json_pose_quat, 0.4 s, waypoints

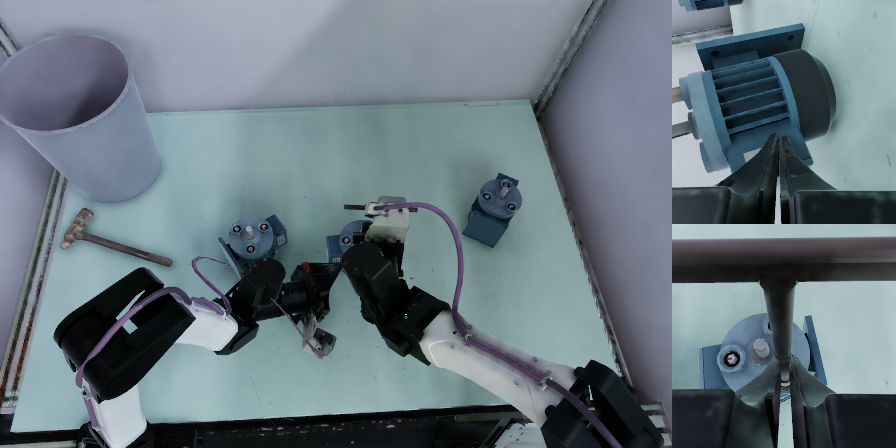R 345 -88 162, 94 1 -35, 0 -100 -1, 7. L 321 -23 63, 36 -86 -35, -14 33 -94, 2. Camera -41 -21 926, 47 0 -88, 4 -100 2
{"right": {"position": [0.345, -0.088, 0.162], "rotation": [0.004, -0.821, 0.000, -0.571], "gripper": 0.007}, "left": {"position": [0.321, -0.023, 0.063], "rotation": [0.113, -0.163, 0.807, -0.557], "gripper": 0.002}}

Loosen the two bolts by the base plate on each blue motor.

{"right": {"position": [0.347, -0.086, 0.140], "rotation": [-0.017, -0.833, -0.009, -0.553], "gripper": 0.000}, "left": {"rotation": [0.113, -0.162, 0.807, -0.557]}}
